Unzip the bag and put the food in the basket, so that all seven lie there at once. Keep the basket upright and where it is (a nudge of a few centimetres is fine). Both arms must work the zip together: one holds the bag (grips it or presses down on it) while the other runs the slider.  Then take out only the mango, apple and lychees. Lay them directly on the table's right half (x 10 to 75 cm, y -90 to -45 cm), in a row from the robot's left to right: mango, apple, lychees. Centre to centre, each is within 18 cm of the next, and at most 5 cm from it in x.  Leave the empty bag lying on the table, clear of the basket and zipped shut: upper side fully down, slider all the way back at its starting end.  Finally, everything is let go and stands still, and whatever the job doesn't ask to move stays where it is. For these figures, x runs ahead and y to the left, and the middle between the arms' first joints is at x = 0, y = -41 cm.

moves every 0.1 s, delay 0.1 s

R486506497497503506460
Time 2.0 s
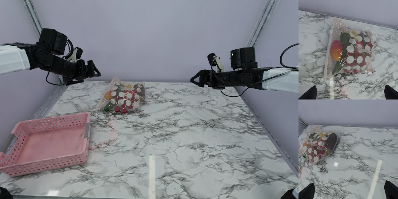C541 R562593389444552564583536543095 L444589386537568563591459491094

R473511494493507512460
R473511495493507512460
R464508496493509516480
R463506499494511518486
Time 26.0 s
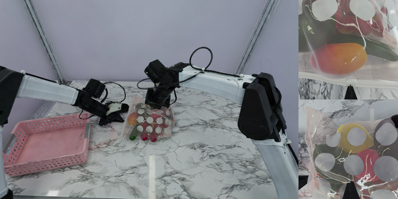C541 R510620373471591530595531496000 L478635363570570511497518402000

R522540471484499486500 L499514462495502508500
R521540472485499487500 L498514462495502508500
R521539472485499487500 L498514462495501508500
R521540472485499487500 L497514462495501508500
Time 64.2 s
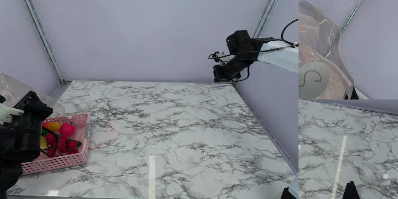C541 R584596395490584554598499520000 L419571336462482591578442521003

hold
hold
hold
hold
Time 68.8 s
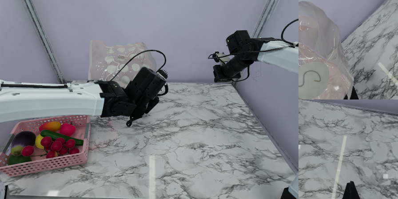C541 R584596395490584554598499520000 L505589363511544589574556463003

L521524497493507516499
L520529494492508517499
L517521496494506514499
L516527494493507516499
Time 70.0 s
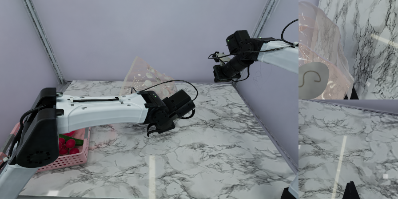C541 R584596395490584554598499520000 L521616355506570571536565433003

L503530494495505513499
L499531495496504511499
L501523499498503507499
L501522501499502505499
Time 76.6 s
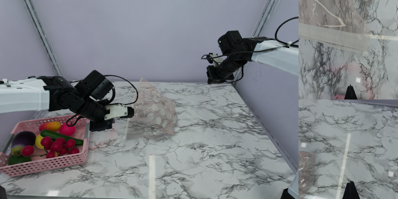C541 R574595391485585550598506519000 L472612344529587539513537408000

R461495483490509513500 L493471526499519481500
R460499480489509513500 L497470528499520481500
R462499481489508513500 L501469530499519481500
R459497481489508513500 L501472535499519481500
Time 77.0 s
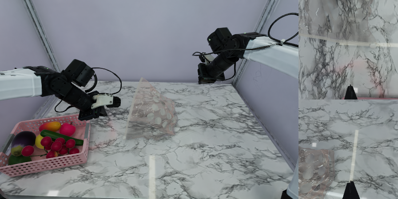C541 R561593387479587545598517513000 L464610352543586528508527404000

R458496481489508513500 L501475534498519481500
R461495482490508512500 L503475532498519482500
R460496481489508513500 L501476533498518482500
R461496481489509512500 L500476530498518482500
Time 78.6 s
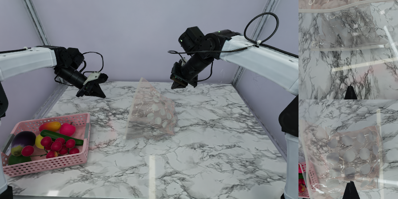C541 R531591374460586532589544492000 L459605373571570502487516402000

R492497497497501502500 L499497499
R495499497498501502500 L499498499
R496499498 L499498499
R498500498 L499498499
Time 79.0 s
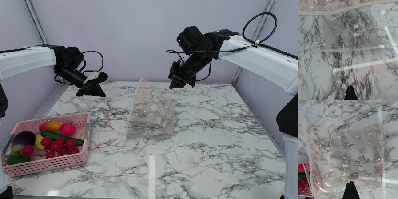C541 R529590373459586531589546491000 L459604373571570503487517402000

R498500498
R498500498
R498500498
L499502500
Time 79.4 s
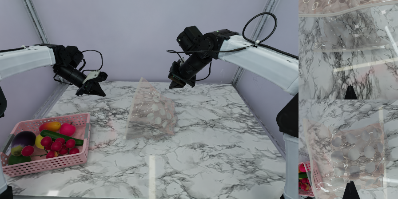C541 R528590373458586531588546490000 L459604373571570503487517402000

L499502500
L499502500
L499502500
L499502500
hold
hold
L499502500
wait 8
R493508496499497498500
R486516492499494497500
R479523488499491496500
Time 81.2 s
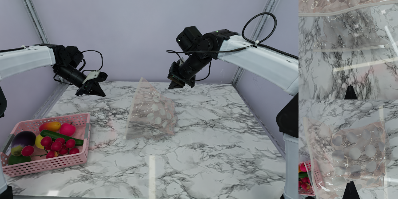C541 R527591372458586529588546490000 L459604373571570503487517402000

R475528487499489496500
R475530492500491496500 L503504493500498500500
R475533498501494497500 L505508487500496500500
R475534503502497498500 L508509482500495500500
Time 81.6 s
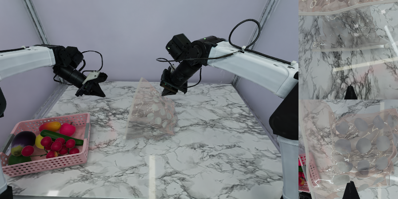C541 R520597368458588524590544496000 L459605371571571503487516402000

R474533505 L512505485502494499500
R474532508 L514503488503493498500
R475531510 L513506488503492498500
R477531511 L513507489503492499500
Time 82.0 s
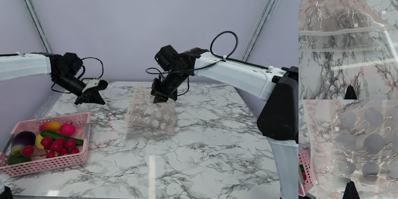C541 R512606367458588521591543500000 L461608363570571505491515401000

R478530511502502501500 L513507490503492499500
R486529509501503499500 L511504497503494499500
R494529505499503496500 L508501503502495499500
R502537501496502493500 L506499509502496498500
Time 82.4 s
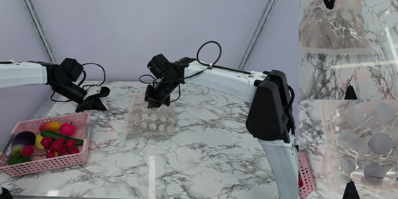C541 R506613367458588521590543500000 L463610358570571509497516401000

R507542498494502490500 L505500507501497499500
R513546495492502488500 L504501505
R514544495492502488500 L504501504
R516546493491503488500 L504502503
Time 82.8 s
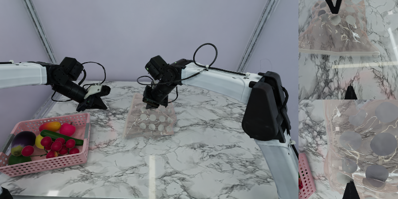C541 R504615368458588521590543500000 L463610360570571512499517402000

R519547492491503487500 L503502501
R521547491490503486500 L502503500
R523547490490503485500 L500503500
R525548489489503485500 L500503500
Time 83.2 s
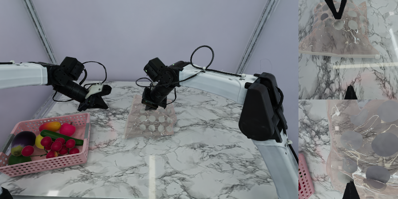C541 R504617368458589520591542501000 L464610360570570512500518402000

R526551488488503484500 L500502500
R527553487488503483500 L500502500
R527553487488503483500 L500502500
R527553487488503484500 L500502500
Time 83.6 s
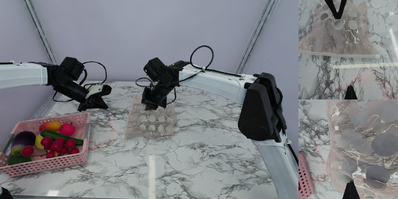C541 R504617368459589520591542500000 L464610360570570512500518402000

R527553487488503484500
R527553487488503484500 L500502500
R527553487488503484500
R527553487488503484500
R527553487488503484500
R527553487488503484500
R527553487488503484500
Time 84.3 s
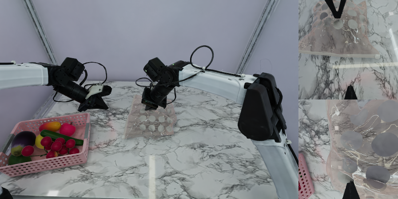C541 R504617368459589520591542500000 L464610360570571512500517401000

R527553487488503484500
R527553487488503484500 L505510491
R527553487488503484500 L510521482
R527553487488503484500 L510521482
R527553487488503484500 L512517482503499499500
R527553487488503484500 L514510488507498497500
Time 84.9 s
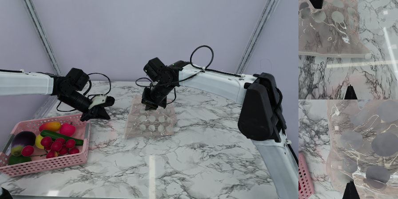C541 R504617368459589520591542500000 L466620353568573506497511401000

R527553487488503484500 L511504492507498497500
R527553487488503484500 L514507490506498497500
R527553487488503484500 L513506494507497497500
R527553487488503483500 L512508491506497497500
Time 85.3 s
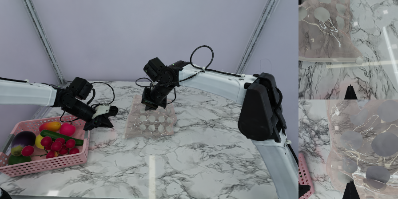C541 R504617368459589520591542500000 L470626347568573507497512401000

R527553487488503484500 L513506494506497497500
R527553487488503484500 L513501502507497496500
R527553487488503484500 L512499505507497496500
R527553487488503484500 L509498505506498497500
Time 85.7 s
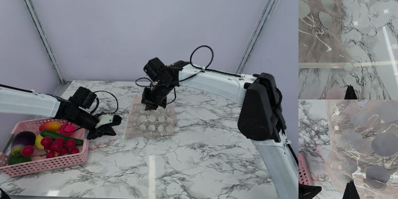C541 R504617368459589520591542500000 L473632343568573508498513401000

R527553487488503484500 L508499505504498498500
R527553487488503484500 L507501505503498498500
R528553487488503484500 L507504504502498498500
R527553487488503484500 L506507503
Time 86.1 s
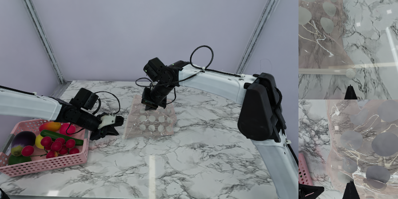C541 R504617368459589520591542500000 L476632343569571511498517401000

R528553487488503484500 L506508503
R527553487488503484500 L505505503
R527553487488503484500 L504502503
R527553487488503484500 L502499503
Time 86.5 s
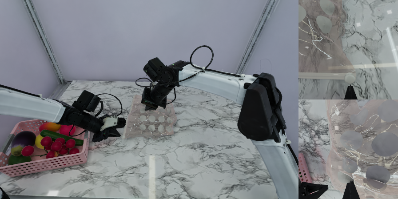C541 R504617368459589520591542500000 L477635343569571511499516401000

R528553487488503484500 L501499503
R528553487488503484500 L500499502
R528553487488503484500 L500499502
R527553487488503484500
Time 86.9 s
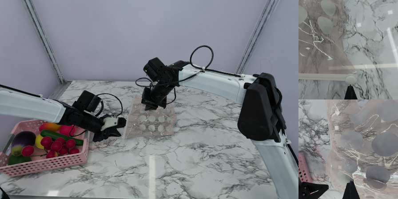C541 R504617368459589520591542500000 L477635344570571512499517401000

R527553487488503484500
R527553487488503484500
R528553487488503484500
R528553487488503483500
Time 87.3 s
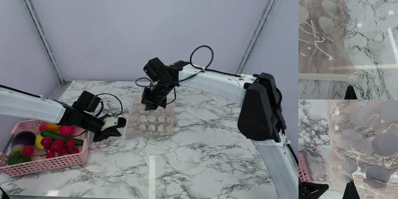C541 R504617368459589520591542500000 L477635344570570512500517402000

R528553487488503483500
R527553487488503483500 L502502499
R527553487488503484500 L505504499
R527553488489503484500 L505505498
R528553487488503484500 L504506497499501501500
R528553487488503484500 L501510495498500502500
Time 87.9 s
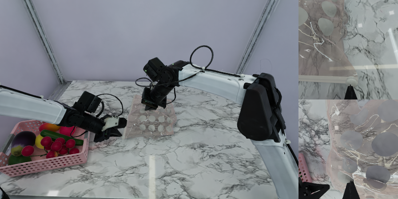C541 R504617368459589520591542500000 L478635344570570513500518402000

R528553487488503484500 L499513493496500503500
R528553487488503484500 L498514491495501504500
R527553487488503484500 L498516490494501504500
R527553487488503484500 L498516492494501504500
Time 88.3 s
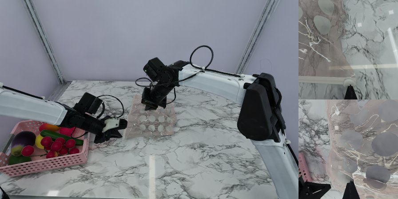C541 R504617368459589520591542500000 L478637343570571512500517401000

R527553487488503484500 L498516494494501504500
R528553487488503484500 L498515498494502505500
R528553487488503484500 L499516503494502505500
R528553487489503484500 L500515508493502505500
R527553487488503484500 L500516509493502505500
R527553487488503484500 L500516508493503505500
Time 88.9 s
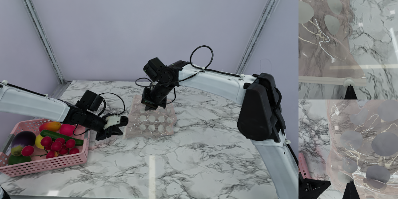C541 R504617368459589520591542500000 L479636349569571514502517402000

R528553487488503484500 L500517507493503504500
R528553487488503484500 L500517507492504504500
R528553487488503484500 L500518506492504504500
R527553487489503484500 L500518506491504505500
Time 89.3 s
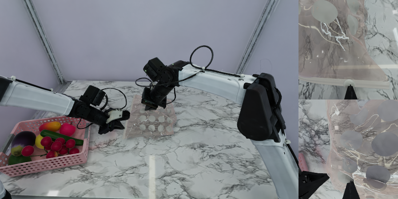C541 R504617368459589520591542500000 L480635355569571515502518402000

R527553487488503484500 L500519504491504505500
R528553487488503484500 L500519504490504505500
R528553487488503484500 L500520504490504504500
R527553487488503484500 L501520504490504504500
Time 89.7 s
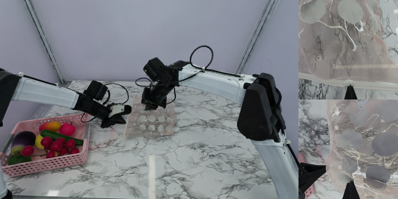C541 R504617368459589520591542500000 L481635363569571515502518402000

R527553487488503484500 L501521503490504504500
R527553487488503484500 L501522503490504504500
R528553487488503484500 L501522502490504504500
R528553487488503484500 L502523502490505504500
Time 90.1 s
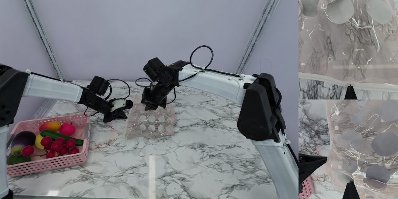C541 R504617368459589520591542500000 L481634369569571515503518402000

R528553487488503484500 L502523502490505504500
R527553487488503484500 L502524502490505504500
R527553486488503484500 L502524501489504504500
R527553487488503484500 L502525500489504504500
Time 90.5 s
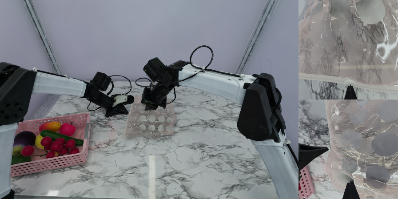C541 R504617368459589520591542500000 L482633377569571515502519402000

R528553487488503484500 L502526500489504504500
R528553487488503484500 L503527500489505504500
R528553487488503484500 L503527500489505504500
R527553486488503484500 L503528500489505504500
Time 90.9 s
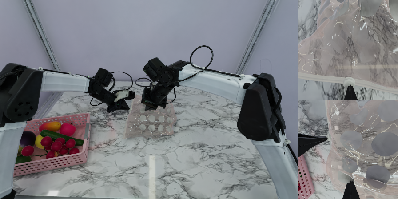C541 R504617368459589520591542500000 L483632384569571515502519402000

R527553487488503484500 L503529499488505504500
R527553487488503484500 L503529497488504504500
R528553487488503484500 L503530494488504504500
R528553487488503484500 L503530491488504504500
